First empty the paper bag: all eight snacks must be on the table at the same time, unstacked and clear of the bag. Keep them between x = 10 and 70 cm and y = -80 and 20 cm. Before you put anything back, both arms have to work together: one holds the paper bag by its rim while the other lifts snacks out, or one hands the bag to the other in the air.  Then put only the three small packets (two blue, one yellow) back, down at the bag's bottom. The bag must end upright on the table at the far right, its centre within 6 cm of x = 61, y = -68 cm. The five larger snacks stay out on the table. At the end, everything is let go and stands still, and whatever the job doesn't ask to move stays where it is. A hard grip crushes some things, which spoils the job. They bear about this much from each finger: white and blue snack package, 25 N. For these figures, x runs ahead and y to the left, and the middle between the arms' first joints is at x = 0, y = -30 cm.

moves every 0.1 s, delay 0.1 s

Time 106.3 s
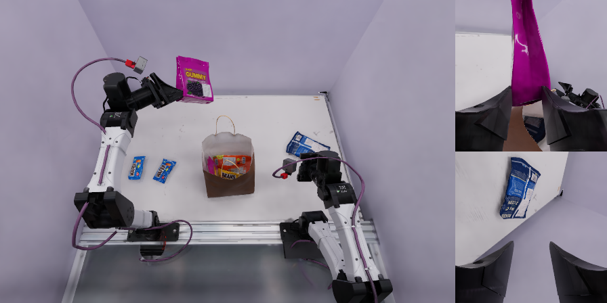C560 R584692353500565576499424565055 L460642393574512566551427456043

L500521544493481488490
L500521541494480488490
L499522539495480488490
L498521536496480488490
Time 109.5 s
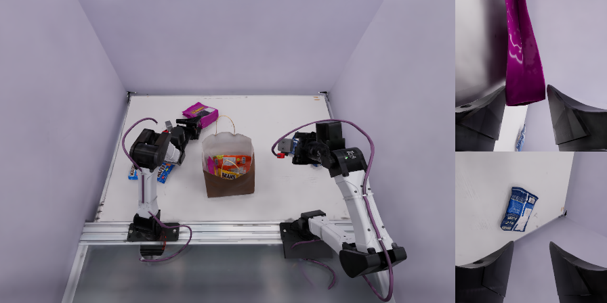C560 R570674359481577561504438579055 L464727424522520596503402520063

R460476494485493515500 L495508502497494502500
R458475493486493515500 L495508502497494502500
R469484491489495512500 L495507502498495502500
R469485490489495512500 L495505501498496501500
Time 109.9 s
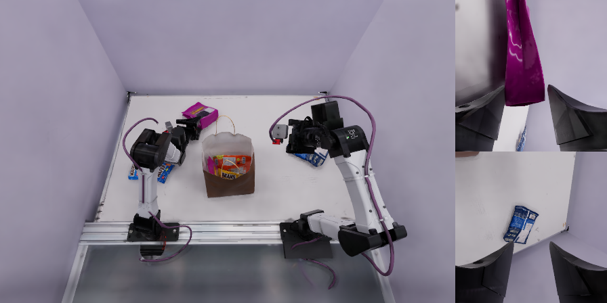C560 R559664361468579552505446584055 L463728424519521596503402521064

R468484490489495512500 L496503501
R460475494489493514500 L498501501
R468482495491495511500
R466487491489495511500 L499497489
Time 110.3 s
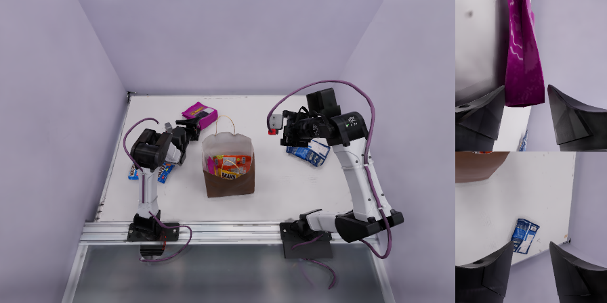C560 R550657362458578546506452587055 L462729424516523596504403523064

R464488488487494512500 L497495478
R456482489486493514500 L495493467
R451486487483492514500 L496473467503501499500
R449494482480492513500 L497461470503501499500
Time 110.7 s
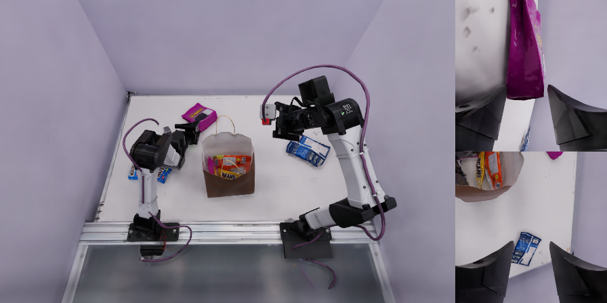C560 R540652363448577538505458591055 L461731418515526595504403525064

R455499478480493511500 L499453478504501499500
R461504474480494509500 L499446486504501499500
R465507473480495508500 L499448489
R467509472480495507500 L499456489
